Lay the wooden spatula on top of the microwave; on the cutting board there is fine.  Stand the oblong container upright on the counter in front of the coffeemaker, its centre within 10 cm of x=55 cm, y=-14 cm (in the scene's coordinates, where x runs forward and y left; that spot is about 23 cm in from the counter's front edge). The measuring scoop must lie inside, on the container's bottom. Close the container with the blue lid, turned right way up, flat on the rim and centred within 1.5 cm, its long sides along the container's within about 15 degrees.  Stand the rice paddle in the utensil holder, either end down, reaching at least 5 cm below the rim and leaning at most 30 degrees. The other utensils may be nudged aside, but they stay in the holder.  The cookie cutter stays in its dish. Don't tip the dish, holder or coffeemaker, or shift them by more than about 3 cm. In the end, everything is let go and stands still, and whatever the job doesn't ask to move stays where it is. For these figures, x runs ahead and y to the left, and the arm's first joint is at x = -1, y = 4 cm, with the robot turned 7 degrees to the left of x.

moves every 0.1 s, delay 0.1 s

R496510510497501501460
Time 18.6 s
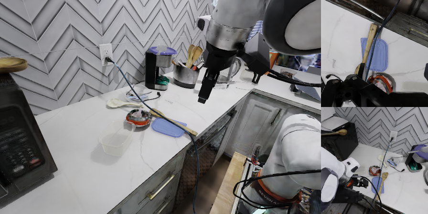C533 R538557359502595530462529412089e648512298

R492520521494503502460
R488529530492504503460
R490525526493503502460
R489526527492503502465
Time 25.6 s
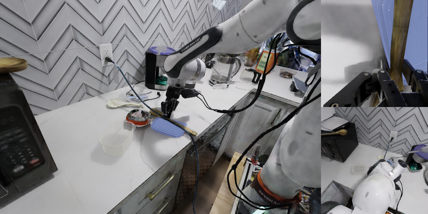C533 R514623412484596476441471425030e589500348

R500500500500500500500
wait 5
R500500500500500500471
R500500500500500500471
R500500500500500500474
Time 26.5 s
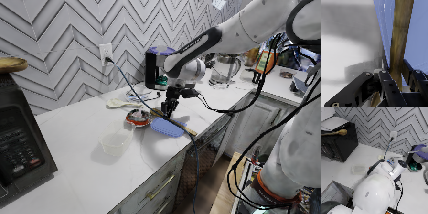C533 R514623412484596476441471425025e589500348

R501500500500500500477
R501500500500500500477
R501500500500500500477
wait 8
R503489502
R506477506
R509466509
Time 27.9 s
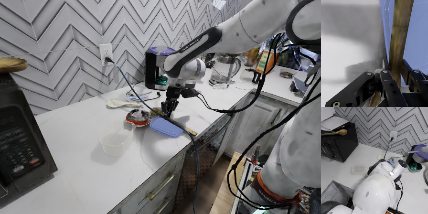C533 R514623413484596475441471425023e590500348

R511457512
R510465509
R508476505
R506487502
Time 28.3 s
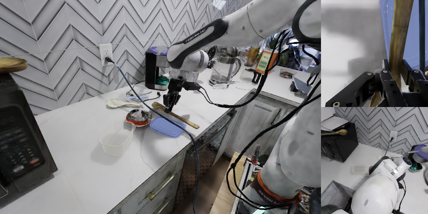C533 R516614416482595474441469425023e592499346

R505494500
R504496501
R503495500
R502495500
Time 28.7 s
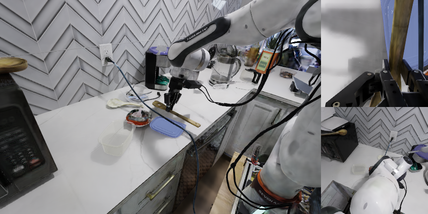C533 R516613416483595475442470425023e593498346

R501496499
R500497499
hold
hold
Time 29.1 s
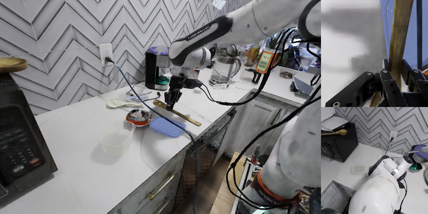C533 R517612416484596476441471425023e594498345

hold
R500502500
R500502500
R500502500
R500502500
R500502500
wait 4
R497480499498502502490
R495459498496505505490
